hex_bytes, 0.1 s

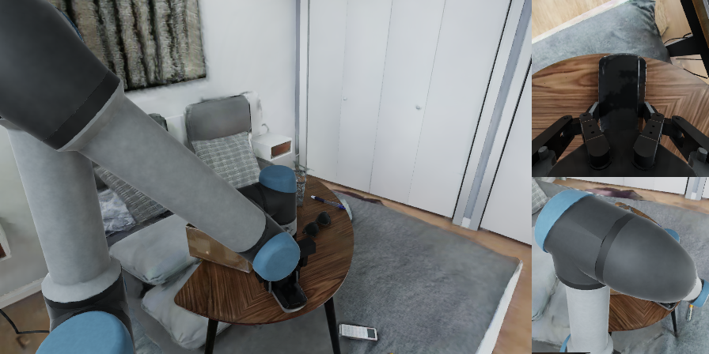R 8 571 555, 0 100 0, -91 0 -41, 62. Camera 599, -2 45 89, 100 6 0

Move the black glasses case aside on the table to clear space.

8027FC811800800800ABD
